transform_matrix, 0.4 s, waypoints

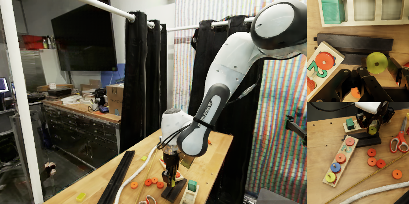R 503 30 75, 1 -2 -100, -25 97 -2, 35. Camera 138 476 597, 70 -67 -24, -69 -72 -3
matrix: -0.968 -0.252 0.012 0.503 -0.252 0.967 -0.020 0.030 -0.007 -0.022 -1.000 0.075; gripper: 0.035

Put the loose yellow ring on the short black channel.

matrix: -0.964 -0.267 -0.004 0.501 -0.267 0.964 -0.004 0.033 0.005 -0.003 -1.000 0.080; gripper: 0.000
